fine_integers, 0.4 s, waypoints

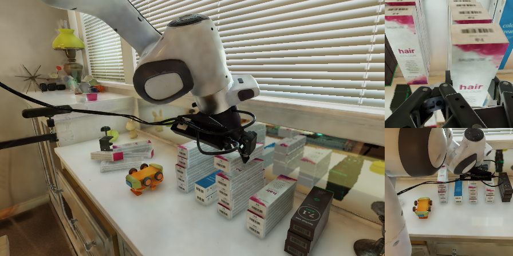R 638 -161 162, 48 1 -88, -2 100 0, 45. Camera 215 -469 388, 63 72 -28, 75 -66 -2
63773,-16084,16155,-298,26400,102,4501

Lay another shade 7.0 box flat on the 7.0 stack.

65910,-16041,14202,-185,26406,74,569
